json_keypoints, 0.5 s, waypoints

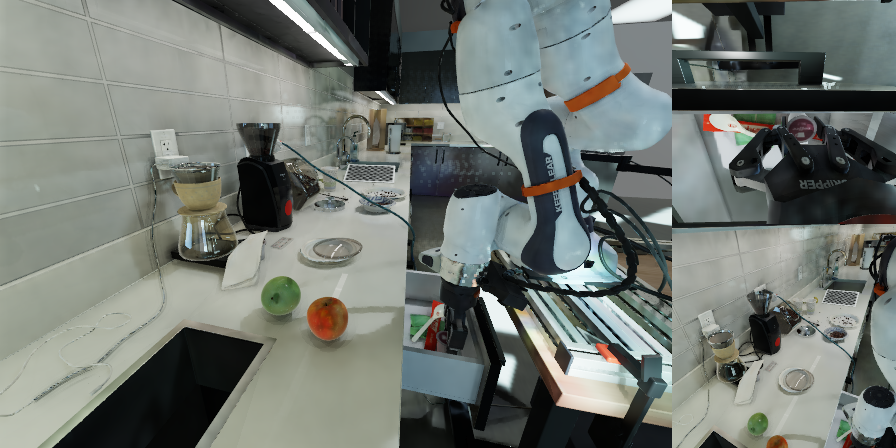R 227 192 -118, -1 0 -100, 3 100 0, 50. Camera 358 720 340, 22 -91 -35, -97 -23 0
{"arm": {"points": [227.7, 191.7, 2.5, 225.7, 156.4, -117.5, 227.6, 226.7, -117.6]}}

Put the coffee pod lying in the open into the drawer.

{"arm": {"points": [227.5, 190.3, -18.5, 227.8, 175.0, -138.5, 228.7, 205.3, -138.5]}}
